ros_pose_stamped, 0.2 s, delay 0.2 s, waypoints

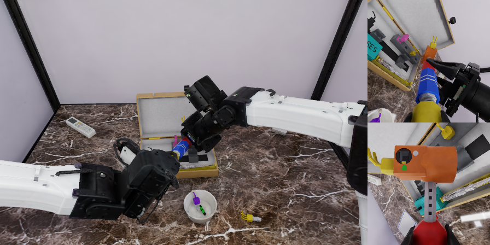R 350 -10 154, 40 42 -81, -49 -65 -58, 30. L 236 36 200, 87 -31 -39, 25 -40 88, 30. Camera -169 -1 663, 76 0 -65, 0 -100 -1
right_pose: {position: {x: 0.3500, y: -0.0098, z: 0.1536}, orientation: {x: -0.899, y: 0.314, z: -0.127, w: 0.278}}
right_gripper: {position: 0.0299}
left_pose: {position: {x: 0.2365, y: 0.0357, z: 0.2005}, orientation: {x: 0.745, y: 0.374, z: 0.381, w: 0.400}}
left_gripper: {position: 0.0295}

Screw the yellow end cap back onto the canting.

right_pose: {position: {x: 0.3500, y: -0.0098, z: 0.1536}, orientation: {x: -0.900, y: 0.312, z: -0.127, w: 0.278}}
right_gripper: {position: 0.0174}
left_pose: {position: {x: 0.2360, y: 0.0335, z: 0.2028}, orientation: {x: 0.745, y: 0.365, z: 0.386, w: 0.404}}
left_gripper: {position: 0.0184}
